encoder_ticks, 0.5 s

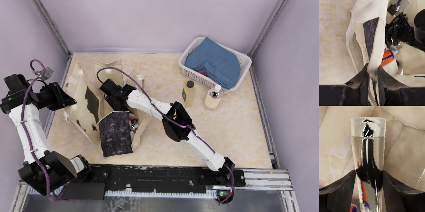R joints 58 148 136 -49 12 12, 337 175 52, 42 30 -86, 66 -75 6, 46. L joints 34 67 70 -64 43 12, 253 339 252, 67 -38 -64, -3 -87 49, 12. Camera -159 -41 965, 48 2 -88, 2 -100 -1
2708,3726,3599,1495,2186,2180,46,2432,2811,2848,1320,2540,2183,12

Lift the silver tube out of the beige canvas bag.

2713,3637,3592,1496,2170,2158,1,2432,2811,2848,1320,2540,2183,0
